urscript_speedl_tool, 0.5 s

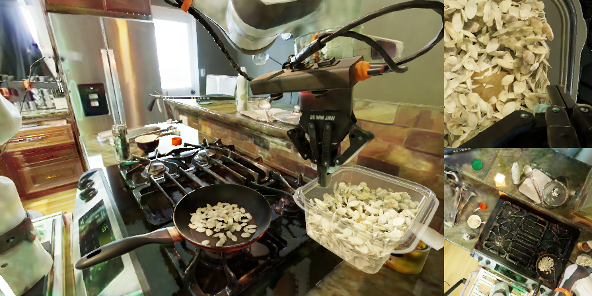R 168 175 320, 10 99 -11, -61 15 78, 3. Camera 373, 0 35 94, 100 1 0

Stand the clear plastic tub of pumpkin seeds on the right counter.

speedl(in_tool([0.009, -0.062, 0.099, -0.01, 0.02, 0.11]), a=5)
rq_move(255)
